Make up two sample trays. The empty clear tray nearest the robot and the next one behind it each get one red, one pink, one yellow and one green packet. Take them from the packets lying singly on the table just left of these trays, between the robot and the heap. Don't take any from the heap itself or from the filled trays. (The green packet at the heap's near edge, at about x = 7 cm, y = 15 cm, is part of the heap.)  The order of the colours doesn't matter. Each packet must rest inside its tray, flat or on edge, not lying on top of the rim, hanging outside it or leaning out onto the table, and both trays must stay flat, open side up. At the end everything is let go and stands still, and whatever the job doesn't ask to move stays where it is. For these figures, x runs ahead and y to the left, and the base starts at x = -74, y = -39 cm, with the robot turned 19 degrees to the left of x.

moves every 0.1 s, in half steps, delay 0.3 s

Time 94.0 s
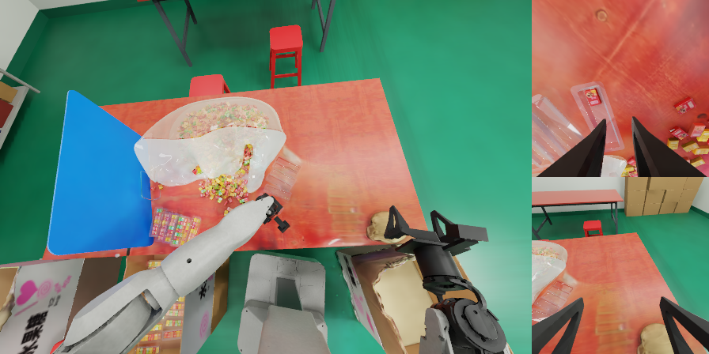C572 R583614265513539591599500486089e556599108 L487700271501600501424501435029e417598202 E515560

L404490452500556500500
L372494462501554504500
L368500464501554504500
L378502459501556504500
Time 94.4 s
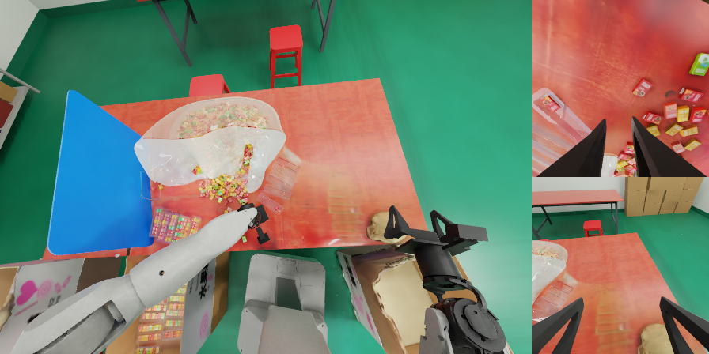C572 R583614265513539591599500486089e556599108 L473699264502600503408503462029e401591199 E515560

L406502463502548502500
L425502470502538502500
L448504485502526500500
L460504497502520500500
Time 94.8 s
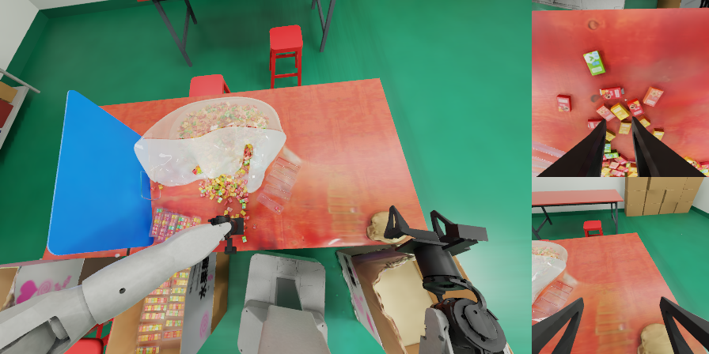C572 R583614265513539591599500486089e556599108 L449701255500600503400500500029e385580197 E515560

L474504500502514500500
L482504500500510500500
L494506499500506500500
L498506500500506502500
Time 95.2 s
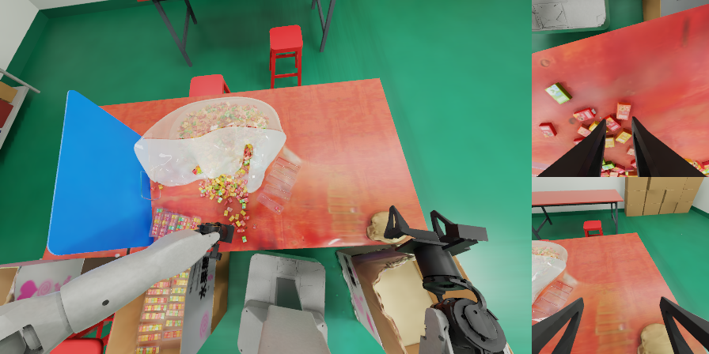C572 R583614265513539591599500486089e556599108 L441703251502600504402501519029e379575196 E515560

L500504502
L504502501
L506500503
hold
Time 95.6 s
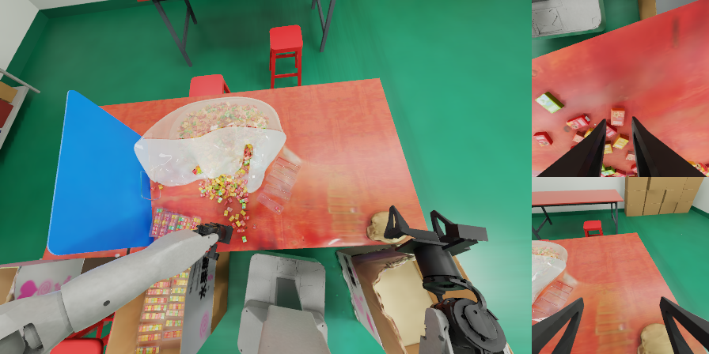C572 R583614265513539591599500486089e556599108 L439705250501600504403500524029e379575196 E515560

hold
hold
hold
hold
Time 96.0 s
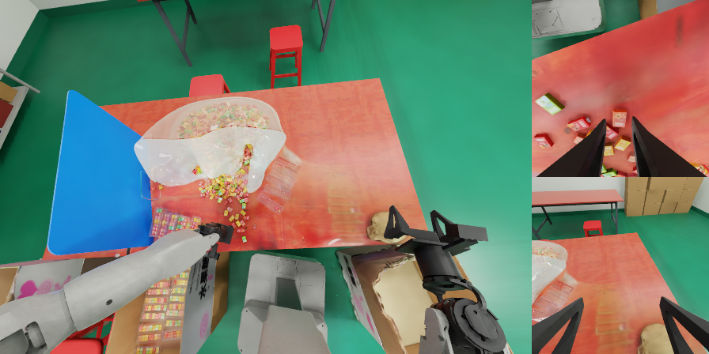C572 R583614265513539591599500486089e556599108 L440705250501600504403500524029e380576197 E515560

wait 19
L499500504500502500500
L499502508
L500506512502504500500
L502510514502506500500
L503512510500508500500
L503512506500506500500
L503510505500504500500
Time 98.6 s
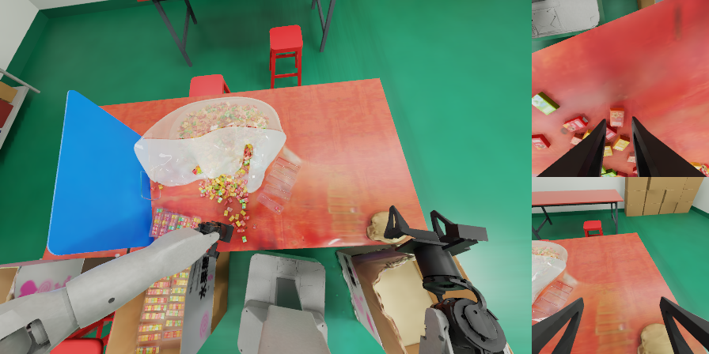C572 R583614265513539591599500486089e556599108 L439707252501600505404500526029e380576197 E515560

L502508502
L502504500500502500483
L502500500500502500483
L500496502500500500491
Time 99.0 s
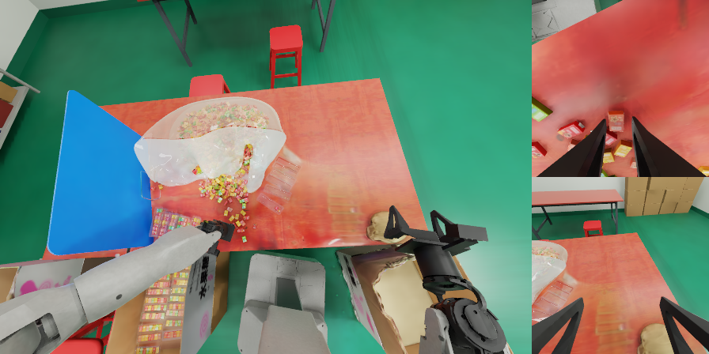C572 R583614265513539591599500486089e556599108 L439709253501600504405500530029e382577199 E515560

L500496502
hold
hold
L497484504500500500507
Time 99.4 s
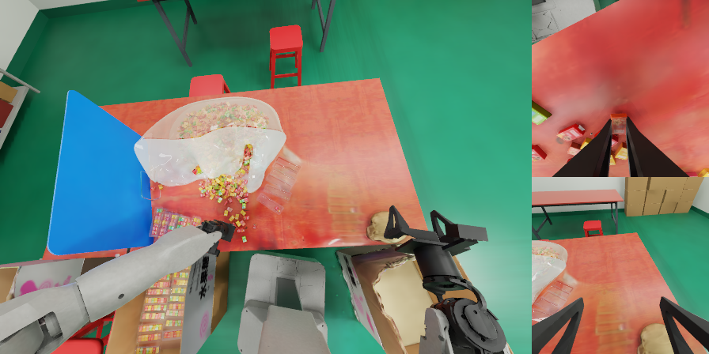C572 R583614265513539591599500486089e556599108 L440710253501600504405500531015e382578199 E515560

L495472505
L503466505500494498500
L507466509502488500500
L534472517502472500500
L562476521500460498500
L590482524499446496500
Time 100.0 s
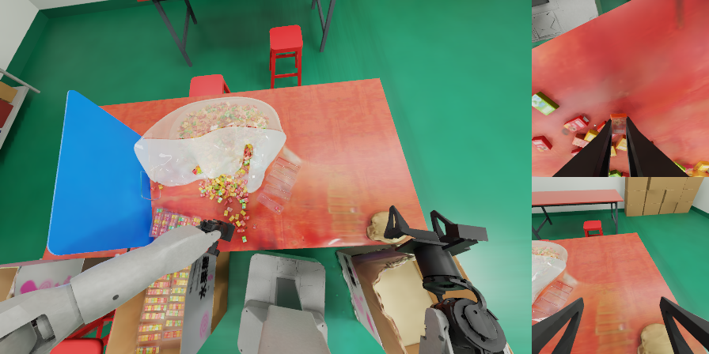C572 R583614265513539591599500486089e556599108 L440706254501600504404500529015e382577199 E515560

L603486526499438494500
L607490533499434496500
L605494533499436496500
L598496534500434498500
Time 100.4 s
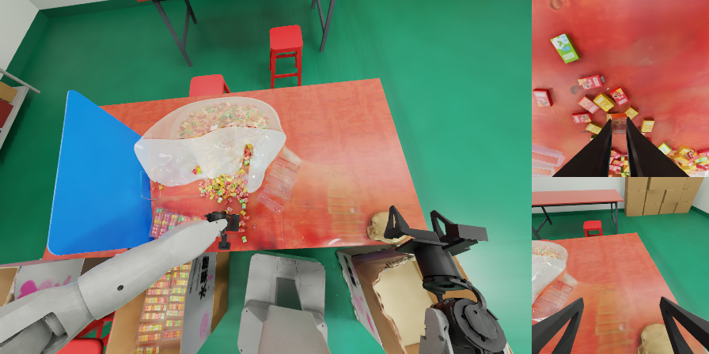C572 R583614265513539591599500486089e556599108 L449701262498600505400498497015e387581198 E515560

L602496534500434498500
L604496536498434498500
L607496543499434496500
L594498539499446496500
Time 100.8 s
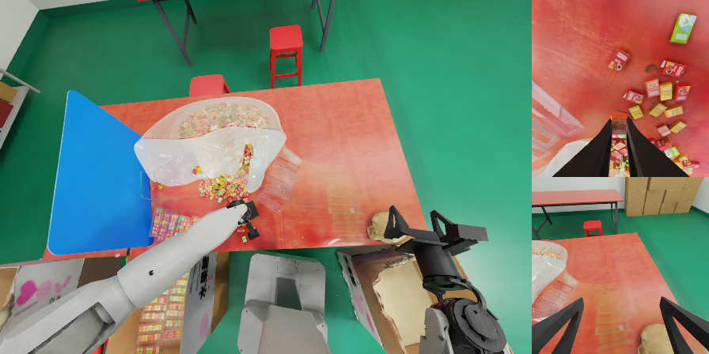C572 R583614265513539591599500486089e556599108 L467698271497600506412500452015e402592199 E515560

L577502527498458498500
L554504521500470500500
L535504521500478500500
L522506515500486500500
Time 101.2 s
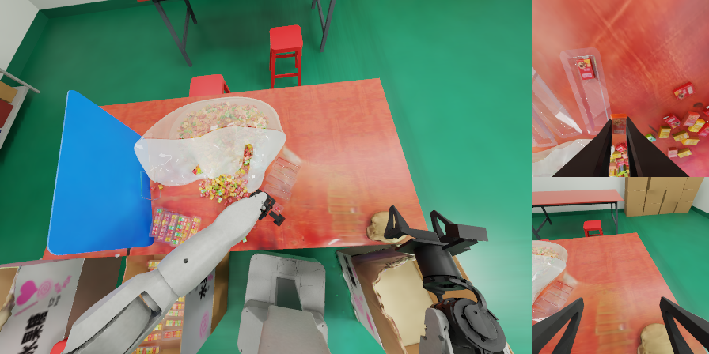C572 R583614265513539591599500486089e556599108 L484699277497600503439500421015e421600200 E515560

L517506510500490500500
L511508506
L508510501
L504506501500500500500
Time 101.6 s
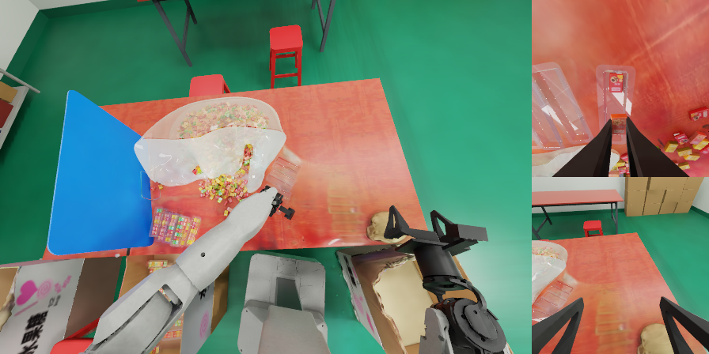C572 R583614265513539591599500486089e556599108 L491701280496600502449500414015e430602202 E515560

L502504498
hold
hold
L502496500
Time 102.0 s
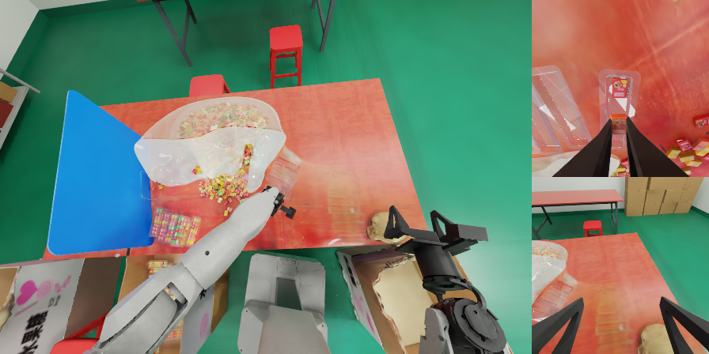C572 R583614265513539591599500486089e556599108 L491703280496600502451500413015e432602202 E515560

L502496502
hold
hold
hold
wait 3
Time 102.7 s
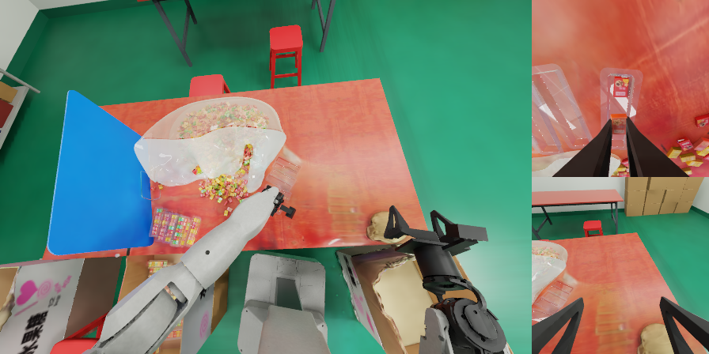C572 R583614265513539591599500486089e556599108 L491703281496600503451500413015e432602203 E515560

L502506500500506500500
L504512501500510500500
L504516499500510500500
L504514501500508500500
L504510501500506500500
L502508500
L500502502500502500514
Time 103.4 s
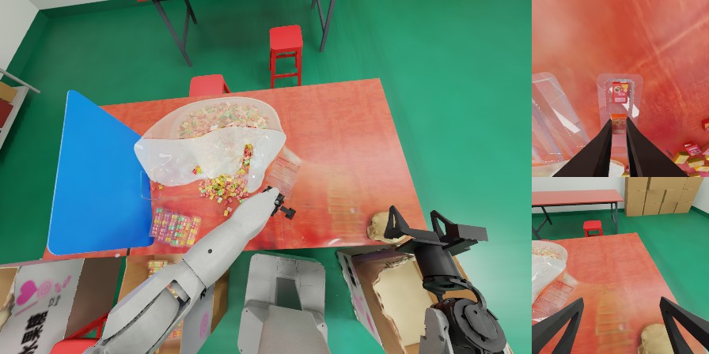C572 R583614265513539591599500486089e556599108 L492706281496600503446500416015e433602203 E515560

L500500500500502500506
hold
hold
hold
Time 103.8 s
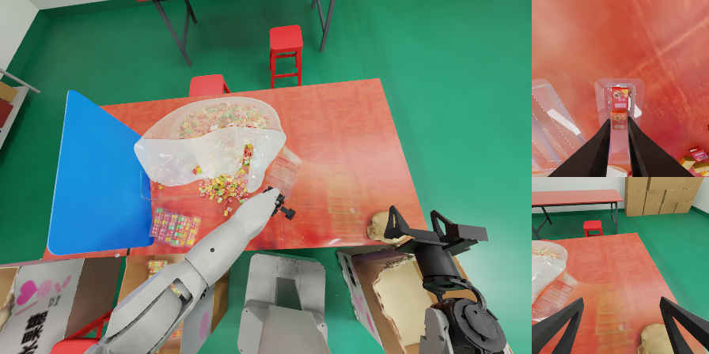C572 R583614265513539591599500486089e556599108 L492708281497600502445500417021e435602204 E515560

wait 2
L494488497
L491478495
L487472492500504502507
L477472493500506502508
L453476491502516502505
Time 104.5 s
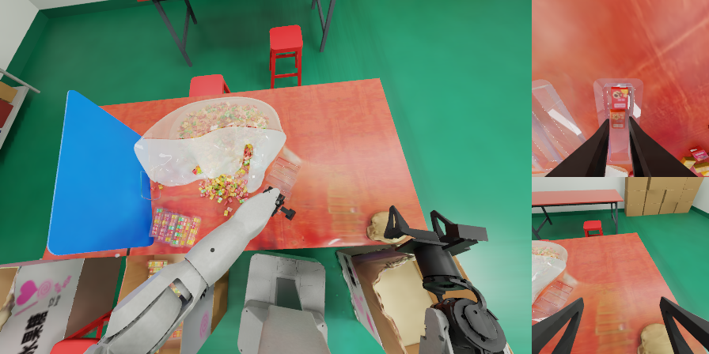C572 R583614265513539591599500486089e556599108 L493707281497600503444501417022e434602204 E515560

L433482485502526502500
L402490480499536504500
L386492478499542504500
L375494481501544504500
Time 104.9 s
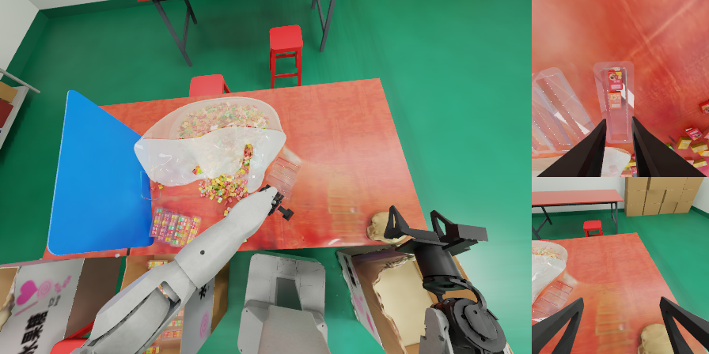C572 R583614265513539591599500486089e556599108 L489700281498600504437502423029e426600204 E515560

L375496481501544504500
L383496482502546502500
L387494486502546502500
L387496486501546504500
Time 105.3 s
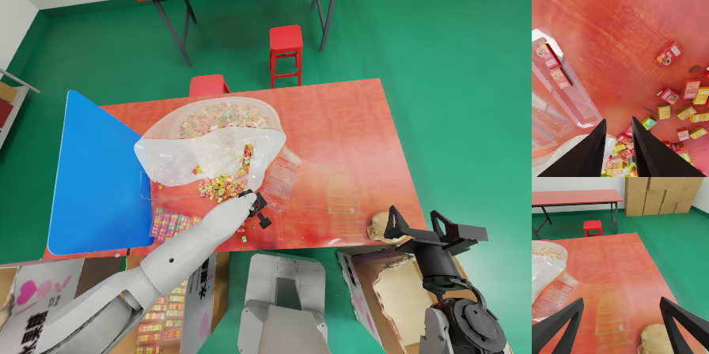C572 R583614265513539591599500486089e556599108 L470700278498600506416501445029e409594202 E515560

L385500484501546504500
L401506486502538502500
L416504495504530503500
L441504500504522503500
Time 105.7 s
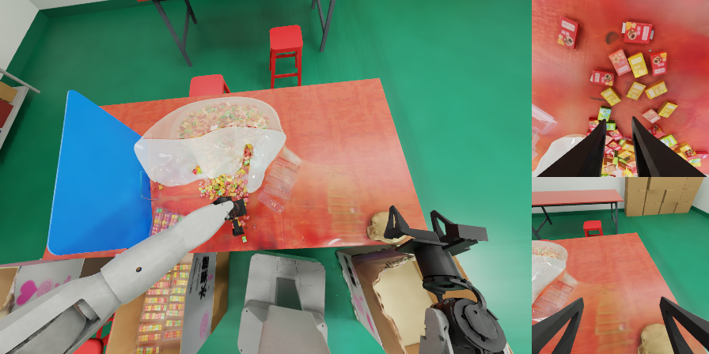C572 R583614265513539591599500486089e556599108 L450701273499600507403501476029e393586200 E515560

L464504499502516500500
L478506497500512500500
L484506500500510500500
L494506501
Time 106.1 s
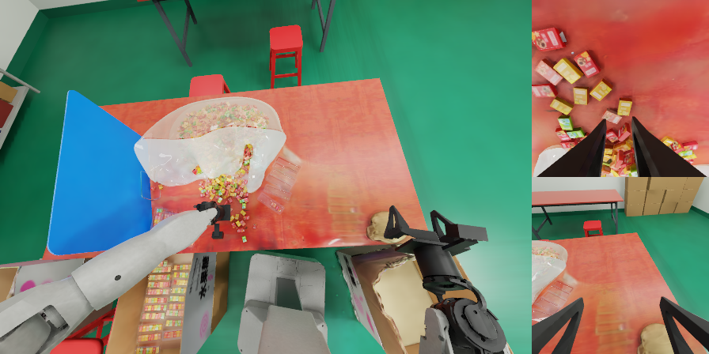C572 R583614265513539591599500486089e556599108 L436703271500600509400500497029e385579199 E515560

L502506502500502502500
L504504503500502502500
L506504501
L506500501
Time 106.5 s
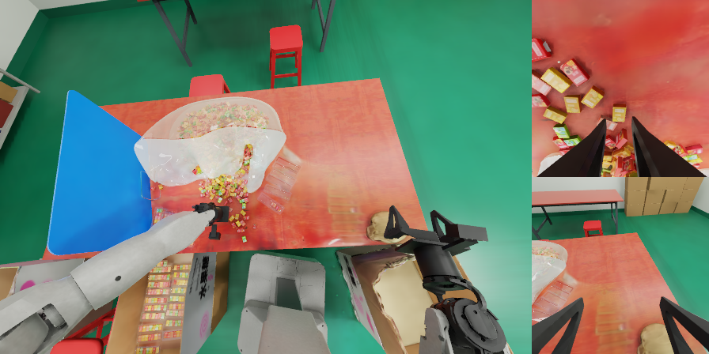C572 R583614265513539591599500486089e556599108 L434705270501600509400501503029e384579200 E515560

hold
hold
hold
hold
